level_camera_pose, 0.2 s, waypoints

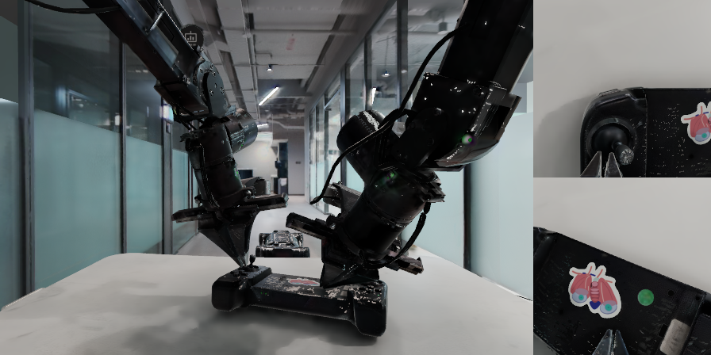R 76 141 431, -34 74 58, 93 36 9, 0. L -35 124 482, 25 94 23, 92 -17 -34, 4. Camera 182, 0 2 100, 100 0 0
R519535358466574558593536509000 L491531370525594523592483466004

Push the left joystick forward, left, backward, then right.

R520538355467577555594534508000 L493530371526593525593483466003
